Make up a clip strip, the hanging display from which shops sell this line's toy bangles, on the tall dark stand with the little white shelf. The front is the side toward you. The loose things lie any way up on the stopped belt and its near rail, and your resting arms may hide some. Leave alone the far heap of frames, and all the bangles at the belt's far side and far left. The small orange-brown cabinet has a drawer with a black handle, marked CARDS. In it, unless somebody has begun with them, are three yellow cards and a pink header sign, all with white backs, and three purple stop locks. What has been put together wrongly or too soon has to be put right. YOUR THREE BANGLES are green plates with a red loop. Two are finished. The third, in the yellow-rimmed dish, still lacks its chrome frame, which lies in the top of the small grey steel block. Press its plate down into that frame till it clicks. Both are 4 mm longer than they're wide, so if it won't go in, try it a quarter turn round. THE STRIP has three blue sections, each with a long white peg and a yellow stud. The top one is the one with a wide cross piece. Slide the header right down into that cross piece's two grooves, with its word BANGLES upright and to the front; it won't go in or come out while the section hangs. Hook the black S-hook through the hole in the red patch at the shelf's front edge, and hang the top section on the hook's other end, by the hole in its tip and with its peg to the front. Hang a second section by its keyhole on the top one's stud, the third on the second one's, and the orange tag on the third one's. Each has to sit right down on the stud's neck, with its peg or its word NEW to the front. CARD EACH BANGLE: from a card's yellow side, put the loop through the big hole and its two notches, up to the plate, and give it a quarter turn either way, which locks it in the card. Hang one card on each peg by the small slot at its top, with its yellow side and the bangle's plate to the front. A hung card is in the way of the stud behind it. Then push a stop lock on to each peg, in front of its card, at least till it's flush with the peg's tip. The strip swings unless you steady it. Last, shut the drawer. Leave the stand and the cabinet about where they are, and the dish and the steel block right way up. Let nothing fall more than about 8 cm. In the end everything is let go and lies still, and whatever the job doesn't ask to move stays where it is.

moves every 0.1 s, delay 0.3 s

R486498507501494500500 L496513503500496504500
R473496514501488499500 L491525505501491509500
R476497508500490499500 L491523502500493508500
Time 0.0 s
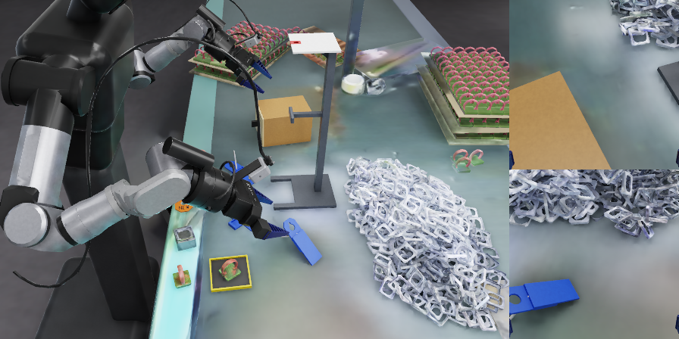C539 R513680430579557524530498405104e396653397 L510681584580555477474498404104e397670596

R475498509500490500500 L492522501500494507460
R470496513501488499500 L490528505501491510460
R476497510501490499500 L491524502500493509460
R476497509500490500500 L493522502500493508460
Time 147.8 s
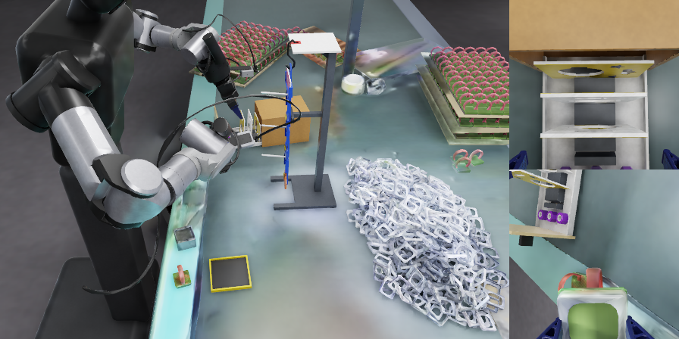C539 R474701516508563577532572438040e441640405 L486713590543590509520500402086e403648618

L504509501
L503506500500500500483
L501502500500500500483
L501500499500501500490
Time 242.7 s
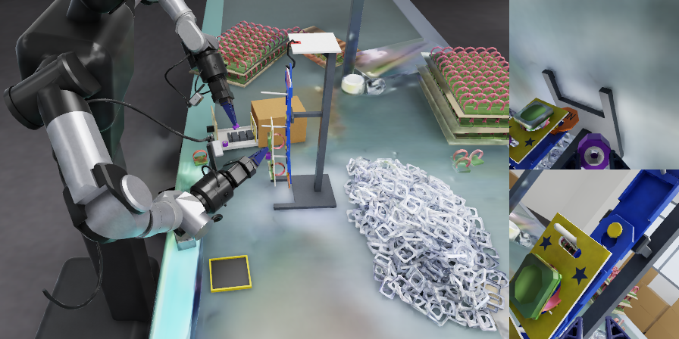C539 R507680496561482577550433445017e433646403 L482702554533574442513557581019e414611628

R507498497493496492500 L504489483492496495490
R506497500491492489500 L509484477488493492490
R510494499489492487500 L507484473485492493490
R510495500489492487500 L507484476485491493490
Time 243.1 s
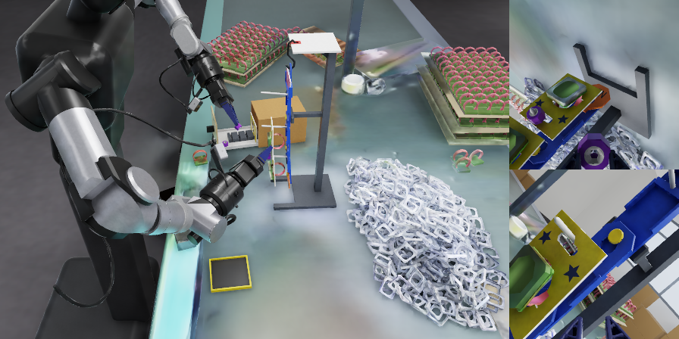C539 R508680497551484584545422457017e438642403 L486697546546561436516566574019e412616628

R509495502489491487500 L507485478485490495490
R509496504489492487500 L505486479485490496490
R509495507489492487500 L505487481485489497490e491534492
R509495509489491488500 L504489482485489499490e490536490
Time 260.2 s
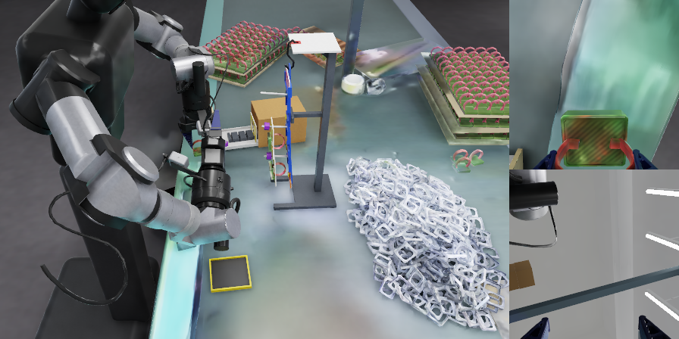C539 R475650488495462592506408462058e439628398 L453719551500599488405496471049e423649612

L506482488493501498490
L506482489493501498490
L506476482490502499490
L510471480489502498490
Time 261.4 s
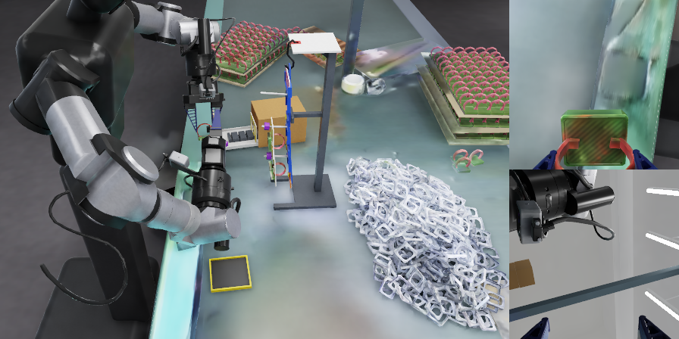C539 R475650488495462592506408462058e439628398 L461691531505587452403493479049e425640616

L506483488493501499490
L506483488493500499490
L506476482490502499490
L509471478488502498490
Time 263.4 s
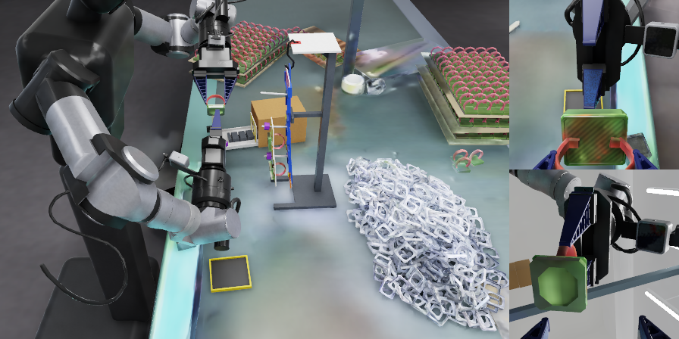C539 R475650488495462592506408462058e439628398 L473648501504546411400495493049e435647605

L501494496
L501495496498501500490
L500495496
L500496496498500500490
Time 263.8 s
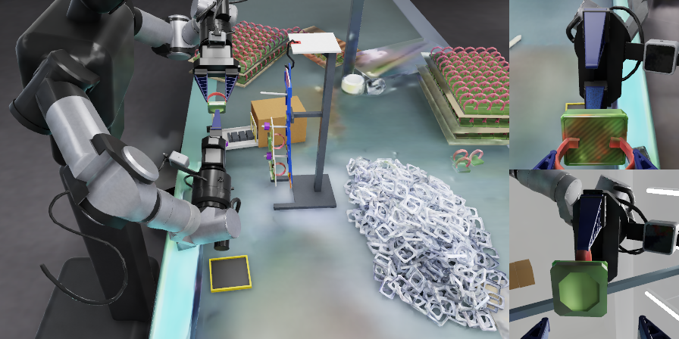C539 R475650488495462592506408462058e439628398 L474646499504542410400495493049e436648604

L500497497
hold
hold
hold
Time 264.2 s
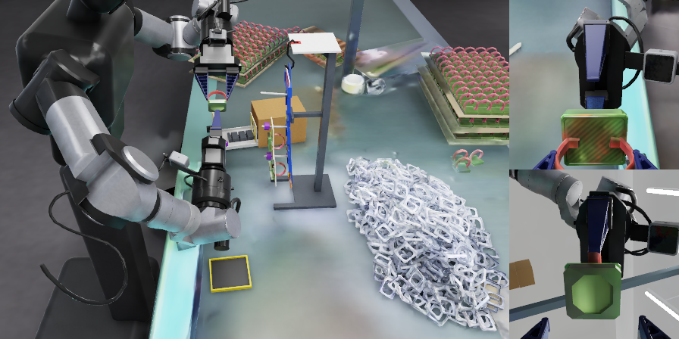C539 R475650488495462592506408462058e440628398 L474644498504540409400495494049e436648603

R500497506502500500500
R500495511503500500500
R499494512504499500500
R499496507
R499497506
R500497507
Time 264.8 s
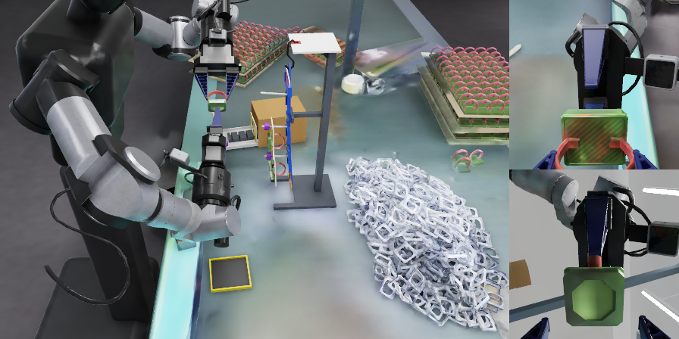C539 R475648491495459591506409459058e440629398 L474644498504540408400495494049e436648603

R500496507
R499496507
R499497507
R499497506
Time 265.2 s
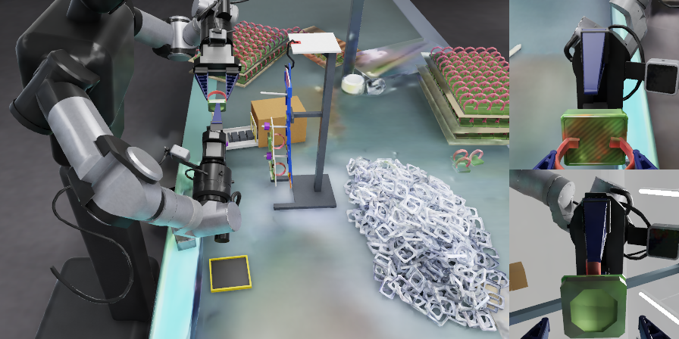C539 R475647493495459591506409459058e441630399 L474644498504540408400495494049e436648603

R499497504501500500470
R500498502501500500470
R500500501500500500483
R499499501500500500489
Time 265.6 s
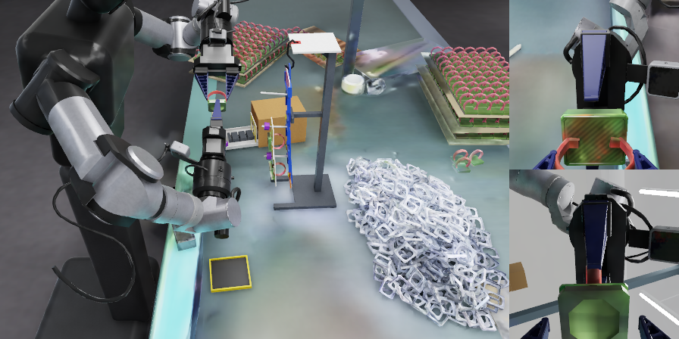C539 R475646495495458591506409459045e441630399 L474644498504540408400495494049e436648603

R500499501500500500489
R500499501500500500489
hold
hold
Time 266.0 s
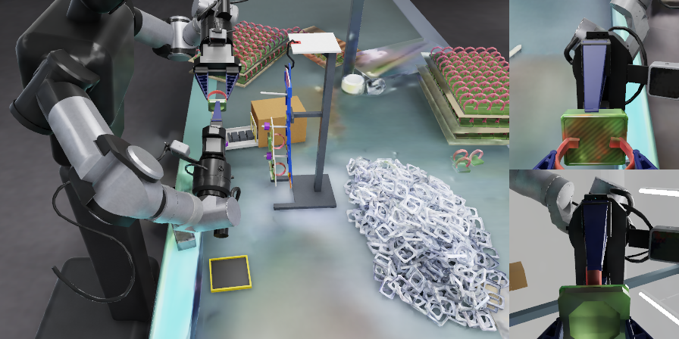C539 R475646495495459591507409459040e441629399 L475644498504540408400495494049e436648603

hold
hold
L500501500500500500509
hold
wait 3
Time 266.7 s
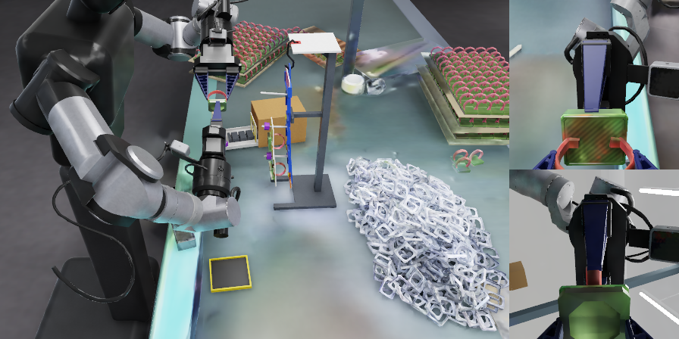C539 R475646495495459591507409459040e441629399 L475644498504540408400495493049e436648603

L499500500500500500514
L499500500500500500510
L500500500500500500505
hold
hold
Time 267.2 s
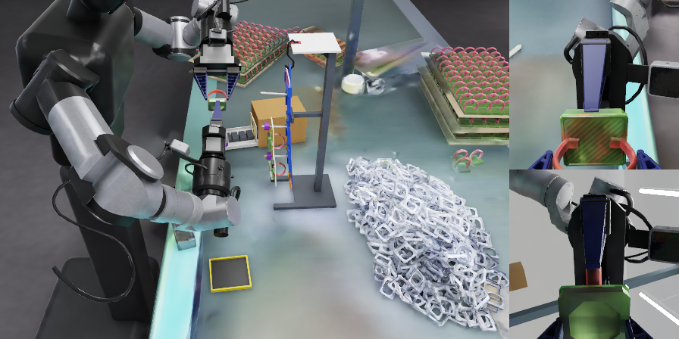C539 R475646495495458591507409459040e441629399 L474644498504540408400495494060e436648604

hold
L500494513
L500489527
L504496534501495501500
L505505535502491503500
L501505521502494502500
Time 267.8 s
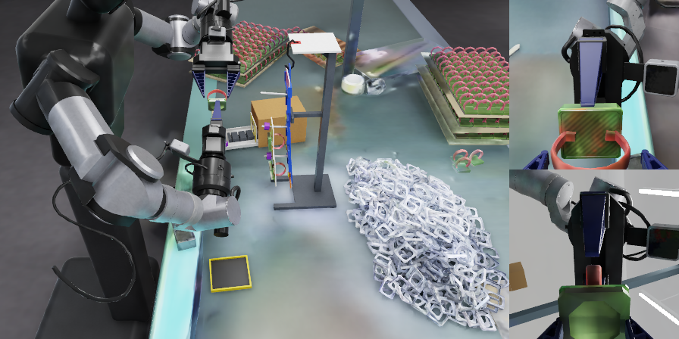C539 R475646495495458591507409459040e441629399 L474642503503540408400495494060e434647606

L503512518503492502500
L505520523504487504500
L504517519503490504500
L504517519503490503500
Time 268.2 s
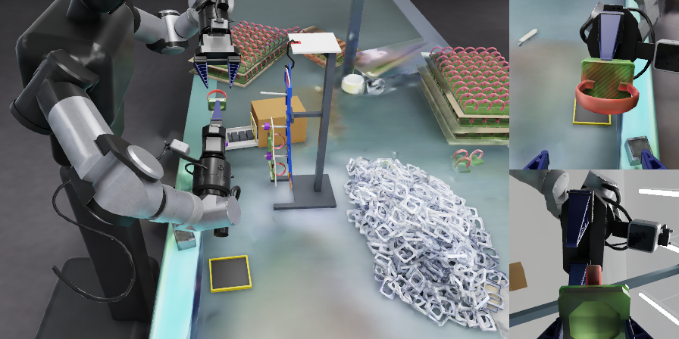C539 R475646495495458591507409459040e441629399 L476645514513543411402492482060e426646612

L506521524504486504500
L503517519503490503500
L503517519503490503540
L506521524504486504540
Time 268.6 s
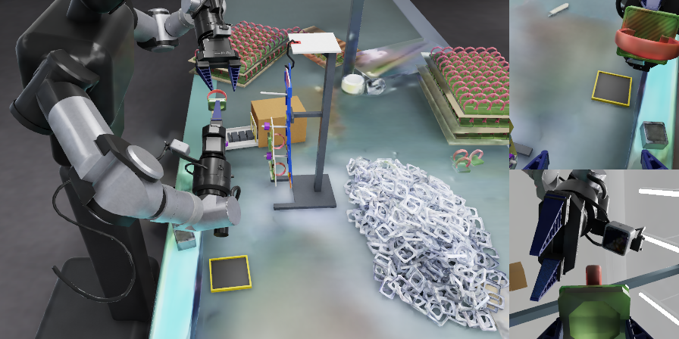C539 R475646495495458591507409459040e441629399 L478653523526549417408487464060e416646617

L503517519504490503530
L503517519503490503511e484504501
L506521524504486504500e481505500
L503517518503490504500
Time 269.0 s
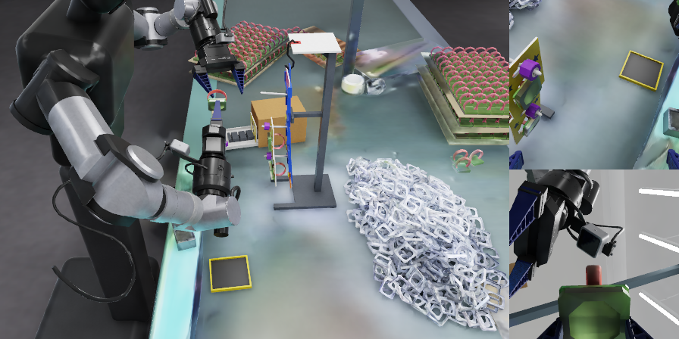C539 R475646495495458591507409459040e441629399 L480661531536554424415485449100e407646619

L503516518503490503500
L505521524504486504500
L503516518502490504500
L503516518502490503500
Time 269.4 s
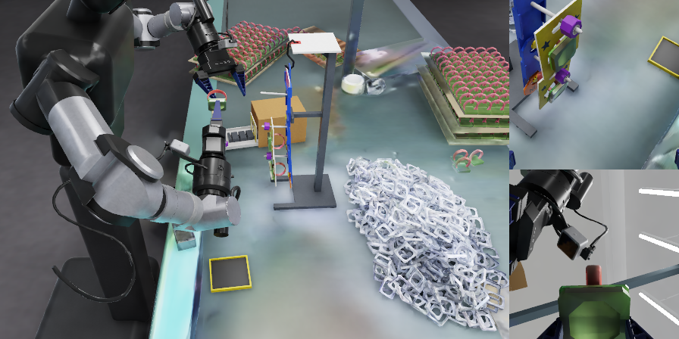C539 R475646495495458591507409459040e441629399 L482669540546560435427484434102e401647620

L506521524504486504500
L503517517503490504500
L502517517503490504500
L505522524504487504500
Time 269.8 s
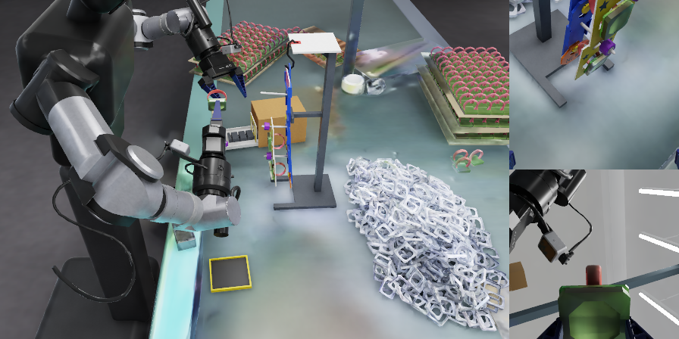C539 R475646495495458591507409459040e441629399 L484677550553566447441484421102e396648619

L502518517502490504500
L502518518502489504500
L505522524504487504500
L502518517503490504500
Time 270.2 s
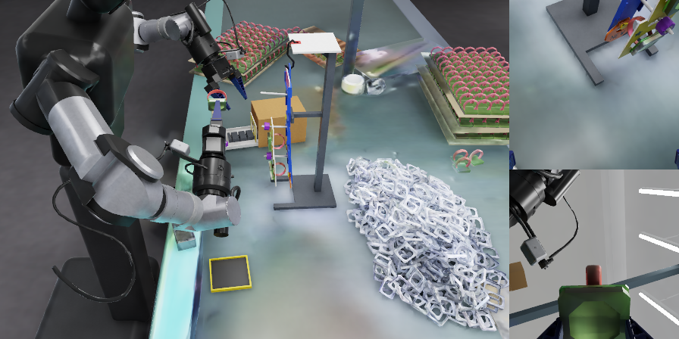C539 R475646495495458591507409459040e441629399 L486684558557571458455484412102e394649618

L503518517503490504500
L505521523503487504500
L503518518502490504500
L503518518503490504500
